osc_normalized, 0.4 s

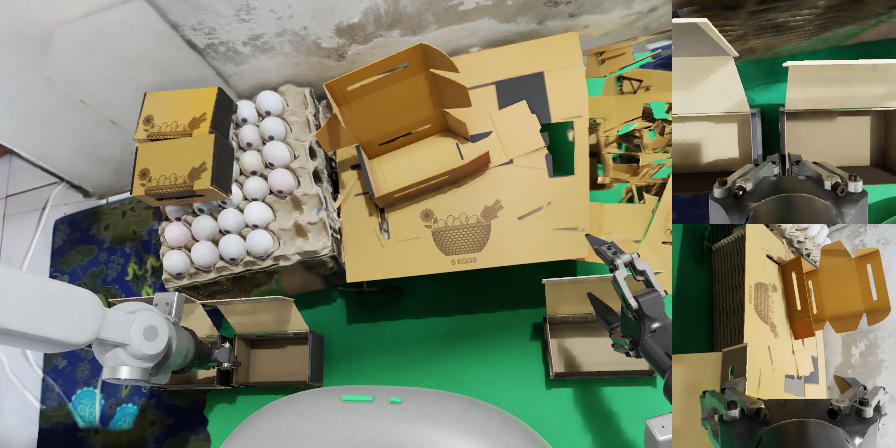R 366 -260 267, 74 47 -47, 51 6 86, 97. L 238 314 55, 0 0 -100, 10 -100 0, 9. Camera 161 -203 1006, 32 33 -89, 10 -94 -32

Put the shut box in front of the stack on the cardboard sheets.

[0.000, 0.000, 0.000, 0.000, 0.000, 0.000, -1.00, -0.009, 0.001, 0.343, 0.007, -0.015, -0.105, 0.63]
